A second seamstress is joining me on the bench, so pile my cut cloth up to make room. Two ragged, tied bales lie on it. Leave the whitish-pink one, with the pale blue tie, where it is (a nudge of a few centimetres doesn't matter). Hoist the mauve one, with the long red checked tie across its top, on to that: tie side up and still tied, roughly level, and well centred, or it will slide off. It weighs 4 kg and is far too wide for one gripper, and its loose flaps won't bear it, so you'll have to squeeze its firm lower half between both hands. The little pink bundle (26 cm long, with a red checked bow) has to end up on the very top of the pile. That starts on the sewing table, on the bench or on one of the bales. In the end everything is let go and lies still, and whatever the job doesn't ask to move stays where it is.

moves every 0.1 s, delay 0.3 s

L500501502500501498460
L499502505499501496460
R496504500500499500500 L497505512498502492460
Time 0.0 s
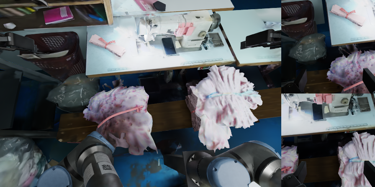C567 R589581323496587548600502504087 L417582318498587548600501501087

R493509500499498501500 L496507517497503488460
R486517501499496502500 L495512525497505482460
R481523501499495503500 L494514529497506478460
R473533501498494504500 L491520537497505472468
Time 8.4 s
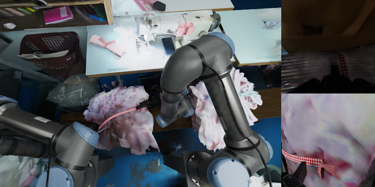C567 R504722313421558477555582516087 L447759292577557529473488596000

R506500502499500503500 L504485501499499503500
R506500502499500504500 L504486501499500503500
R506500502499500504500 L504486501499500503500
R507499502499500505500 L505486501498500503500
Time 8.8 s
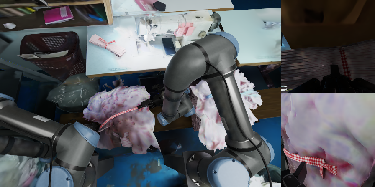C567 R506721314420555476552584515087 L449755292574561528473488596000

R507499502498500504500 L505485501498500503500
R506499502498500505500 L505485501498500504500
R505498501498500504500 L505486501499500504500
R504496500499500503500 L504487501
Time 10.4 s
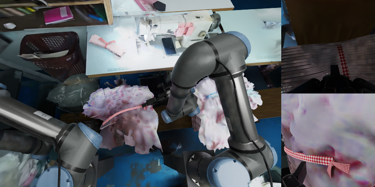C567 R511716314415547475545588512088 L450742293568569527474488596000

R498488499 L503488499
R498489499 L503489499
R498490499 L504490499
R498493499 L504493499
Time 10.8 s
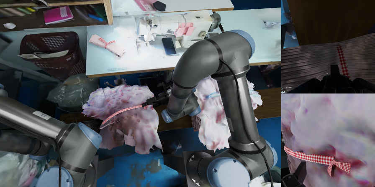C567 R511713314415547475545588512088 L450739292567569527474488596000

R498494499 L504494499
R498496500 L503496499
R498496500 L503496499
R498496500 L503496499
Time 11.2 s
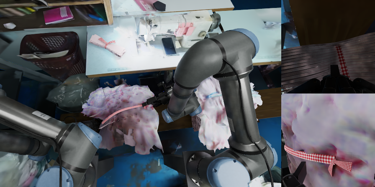C567 R512711314415547475545588512088 L450737292567569527474488596000

R498496500 L504496499
R498496500 L504496499
R498495500 L504496500
R498495500 L504496500
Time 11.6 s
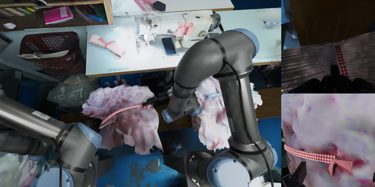C567 R512711314415547475545588512088 L450737292567569527474488596000

R498496500 L504496500
R498496500 L503496500
R497496500 L503496500
R497496500 L503496500
R499495499 L504496500
R500495499 L505495500
R502495498 L507495500
R503494498500501502500 L508494500500501499500
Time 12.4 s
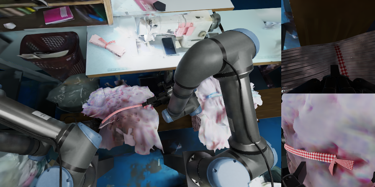C567 R512711314415547475545588512088 L450737292568569526474488596000

R505493497 L509494500
R505492497 L510493500500502499500
R507493496501501501500 L511493500
R508492496 L512493500500502498500
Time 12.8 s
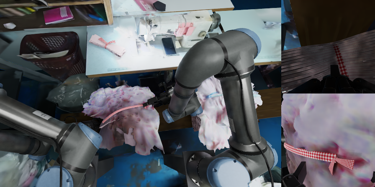C567 R513711314415547475545588512088 L452737292568569526475488596000

R508492496501502501500 L513493500
R508493497500502502500 L513493501500502499500
R508492496 L512492501499502499500
R509493495500502502500 L512492500
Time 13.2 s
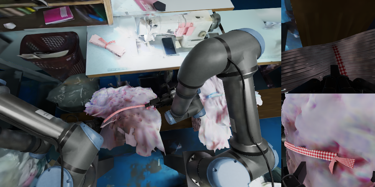C567 R516710312415547477545588511088 L454736292568569525477488597000

R508492495 L513492500500502498500
R508492496500502501500 L513492500
R508493496 L512493500500502499500
R508493495500502501500 L513492500
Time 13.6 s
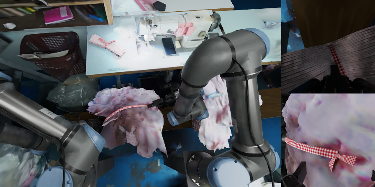C567 R520708311414546479545589510088 L457734292569569522480489597000

R508493496 L512493500500502499500
R507492496501502501500 L512492500500502498500
R507492496 L512492499
R507491496500502501500 L512491500499502498500
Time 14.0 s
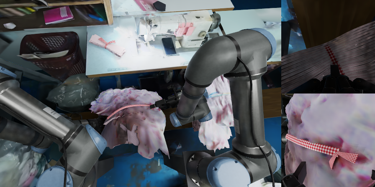C567 R523707309413546481545589509088 L460733292569569521482488598000

R507491495 L511491499
R507491494500502502500 L511491499500502499500
R506490494 L511490498
R506489494501502502500 L510489498500502499500
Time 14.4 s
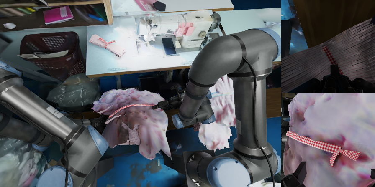C567 R527706308413547483546588508088 L463732292570569519484489598000

R505488493 L510488497
R504487493500502501500 L510488497500502498500
R504487493 L509487496500502498500
R504487493500502501500 L509487497
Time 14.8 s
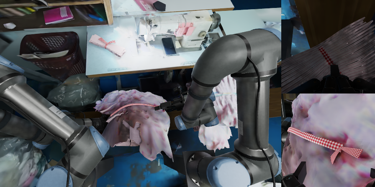C567 R530704306412546486546589507088 L466729292570569518487488598000

R503487493 L509486496499502499500
R503487493501502502500 L509486495
R503487493 L509486495499502499500
R503486492500502502500 L509486495
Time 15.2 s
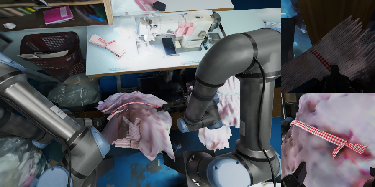C567 R532700303412546487546589505088 L467726291570569516489488599000

R502486492 L508486496500502499500
R502485492 L508486495
R502485493501501501500 L508486495500502498500
R501485492 L508486495
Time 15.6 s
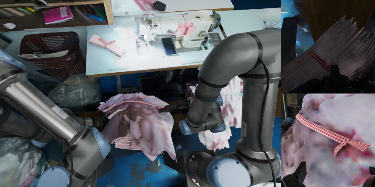C567 R534697301412546490546589504088 L469723289570570514491488599000

R501485493 L508486495499502498500
R500485493500501501500 L507486496
R500484494 L507485495
R498485494 L507485496
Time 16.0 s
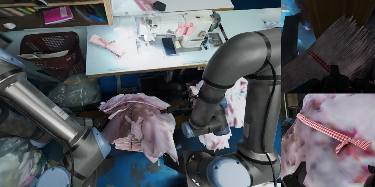C567 R536694298412546491546589504088 L470719288571569513493488599000

R500500500500500500500 L500500500500500500500
R500500500 L500500500
R500498499 L501497500
R494499500 L498505501
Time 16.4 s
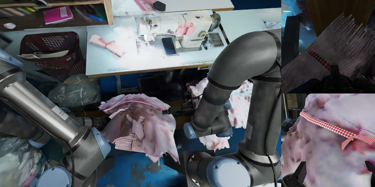C567 R538693297412547493547588502088 L470718287570570512494488599000

R499503501 L499508502
R500503501 L499513503
L500508502
L501503501
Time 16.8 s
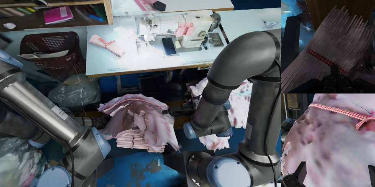C567 R538693298412546492546589503088 L469719288571570512494489599000

hold
hold
hold
hold
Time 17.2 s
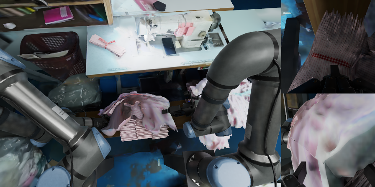C567 R538694298412546492546589503088 L469722288571570512494489599000

hold
hold
hold
hold
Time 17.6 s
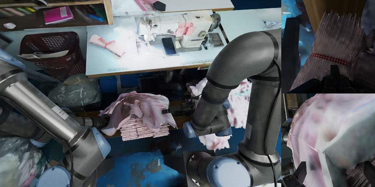C567 R538694298412546492546589503088 L469722288571570512494489599000

hold
hold
hold
hold
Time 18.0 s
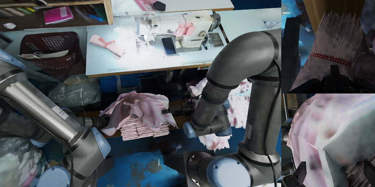C567 R538694298412546492546589503088 L469722288571570512494489599000

R507496499 L497504495495499499500
R514493499500500499500 L493508490490498497500
R526486501500499498500 L493516485484497496500
R532482503500499497500 L496519484482496495500
R534477509500499497500 L499519487480496495500
R531476514500499497500 L501516489479496494500
R521475524499497493500 L503515491478497494500
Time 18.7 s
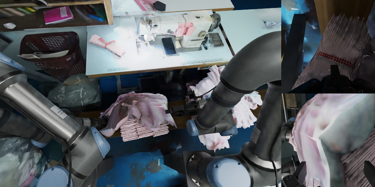C567 R544691298413548491548588502088 L467725285573568505491502600000

R512475530499495488500 L504516490478496494500
R500477535498494486500 L505517491479496495500
R494479536498494487500 L506517491479496495500
R487485536498495488500 L507517491479497495500
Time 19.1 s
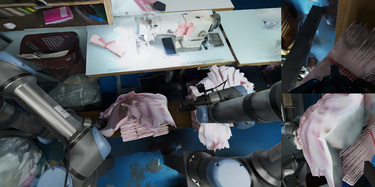C567 R554682304416553489554584503088 L468731281578562491488529595000

R484489536498495487500 L507517491478496494500
R479498534499496489500 L508518491478496494500
R476502534499496491500 L509519491478496494500
R473511529499497493500 L510519491479497495500
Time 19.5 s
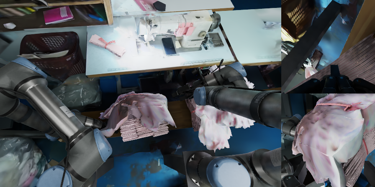C567 R551676317428566481567574505088 L470737278583552480486554583000

R471514527499497494500 L511519492479496495500
R470519524499498494500 L509515493482497495500
R470519524499498494500 L508512495485497496500
R471520523499498494500 L504507497492499498500
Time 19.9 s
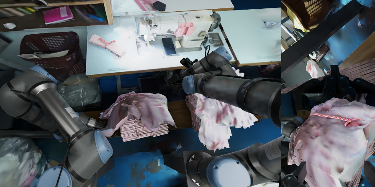C567 R542677329437574477575566508088 L473743275588539472487576564000

R471519523499497495500 L502504499497499499500
R477515518499498496500
R483511514499498497500
R492505506
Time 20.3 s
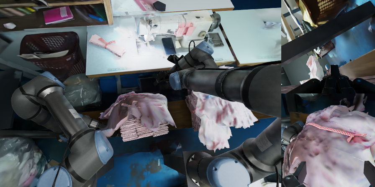C567 R532684337443578475579561509088 L476747273590530469489586551000

R496502503
hold
hold
R494504500500500500460 L500500499500501500540
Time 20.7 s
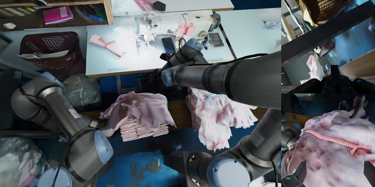C567 R526688342446580473581558510088 L476747273590530469489586551000

R488508500500500500460 L500500499500501500540
R480513501500500500460 L500500500500500500540
R477515502500500500460 L499500500500500501540
R474517503500500500460 L500500500500500501540
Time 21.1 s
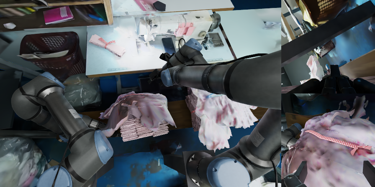C567 R525689342446580473581558510077 L476747273590530469490586551007

R474518502500500500460 L500499500499500500540
R474518502500500500472 L505501499500500500533
R474517502500501500488 L510502497500500500520
R478516501 L515503495500500500507
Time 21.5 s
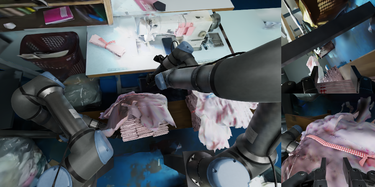C567 R517694342446580473581558510020 L476747273590530469489585551061

R481516500 L516502494
R489514498 L516502494
R493513496 L516502494
R498511494 L516503495499501500500
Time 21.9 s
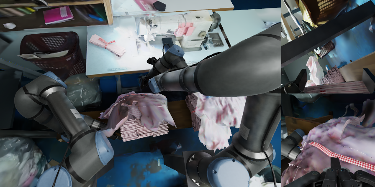C567 R508700343446580473581558509001 L479748272590530469489586551087

R500512493 L516503495
R501511494 L515503495
R502511494 L513502495
R501506496 L508501496
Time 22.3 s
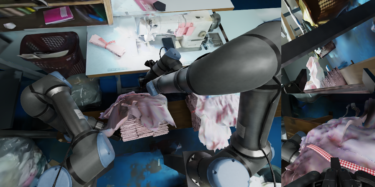C567 R505705341446580473581558509001 L485749270590529468490586550087

R501503498 L504500498
hold
hold
hold
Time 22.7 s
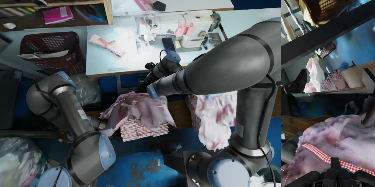C567 R506708340446580473581558509001 L489750269590529468490586550087

hold
R500499498
R500498497
R501496494
R501495494
R501493492
R501493491
R502492490
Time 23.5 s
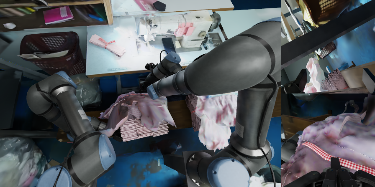C567 R506708338446580473581558509001 L489750269590529468490586550087

R502493490
R502493489
R501494489
R501494489
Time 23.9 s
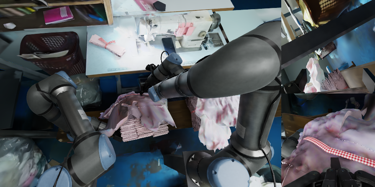C567 R507705335446580473581558509001 L489750269590529468490586550087

R501495490
R501496492
R500497493
R500498496
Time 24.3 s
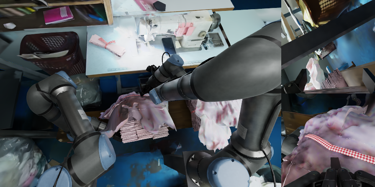C567 R508703331446580474581558509001 L489750269590529468490586550087

R500499497
hold
hold
hold
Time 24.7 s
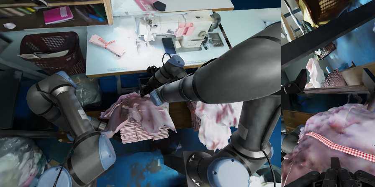C567 R508703330446580474581558510001 L489750269590529468490586550087

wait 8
R500499498 L500500500501500501500
R500498497
R500497495 L500501499502501501500
R500497493 L500501499
R500497492 L500501498503501501500
R500496491 L499501497504501501500
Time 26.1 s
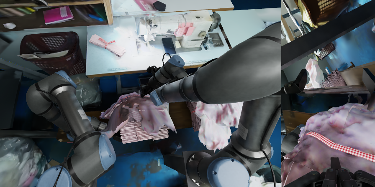C567 R508702330446580474581558510001 L489750269590531468489585551087

R501496490 L499501497504501502500
R501496490 L499502497504501501500
R501496490 L500502497503501502500
R500496490 L500502497504501501500
